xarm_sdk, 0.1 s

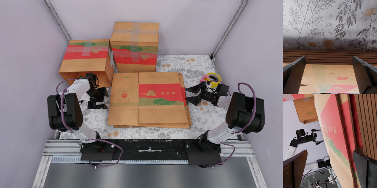R 312 -251 98, 58 75 -32, -23 -23 -95, 86. L 276 286 57, 0 -8 -100, 100 6 -1, 86. Camera -113 29 855, 49 2 -87, 0 -100 -2
right.set_servo_cartesian([311.6, -251.4, 98.2, -108.5, 2.3, -38.3])
right.set_gripper_position(840)
left.set_servo_cartesian([276.0, 285.5, 57.5, -179.5, 4.3, 93.5])
left.set_gripper_position(843)

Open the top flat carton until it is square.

right.set_servo_cartesian([314.6, -255.6, 92.2, -108.4, 0.6, -38.8])
right.set_gripper_position(850)
left.set_servo_cartesian([275.8, 285.5, 57.5, -179.4, 4.3, 93.5])
left.set_gripper_position(850)
